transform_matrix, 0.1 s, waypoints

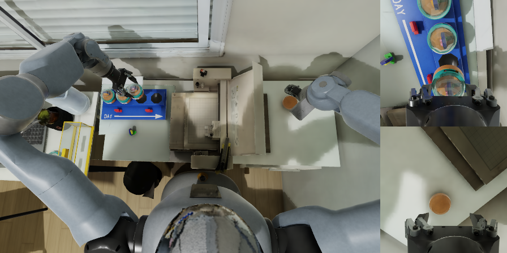R 462 -377 136, 30 -12 -95, 67 73 12, 79. L 504 294 130, -8 -33 -94, 98 -21 -2, 64. Camera 145 9 1002, 22 5 -97, 1 -100 -5
right matrix: -0.680 0.670 0.298 0.462 0.670 0.733 -0.117 -0.377 -0.297 0.121 -0.947 0.136; gripper: 0.079
left matrix: 0.190 0.978 -0.085 0.504 0.921 -0.207 -0.330 0.294 -0.341 -0.015 -0.940 0.130; gripper: 0.064

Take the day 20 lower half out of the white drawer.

right matrix: -0.734 0.619 0.279 0.462 0.595 0.785 -0.174 -0.387 -0.327 0.038 -0.944 0.111; gripper: 0.080
left matrix: 0.199 0.976 -0.087 0.506 0.918 -0.217 -0.333 0.294 -0.344 -0.014 -0.939 0.116; gripper: 0.022
